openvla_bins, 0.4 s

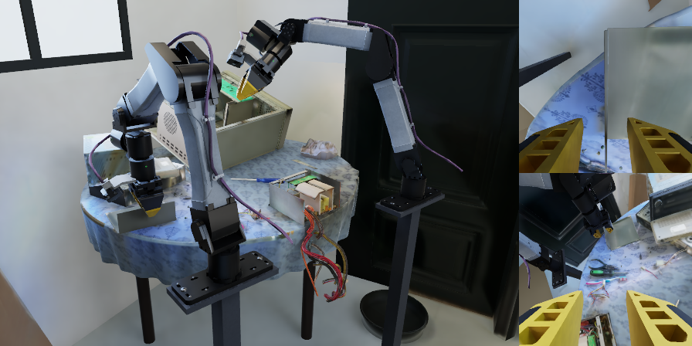R -45 -214 1130, -62 74 -26, -33 6 94, 36. L -274 89 1024, 2 94 34, -53 -28 80, 37. Camera 490, 0 -94 -35

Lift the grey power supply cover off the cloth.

128 128 128 128 128 128 98 128 128 129 130 127 127 99
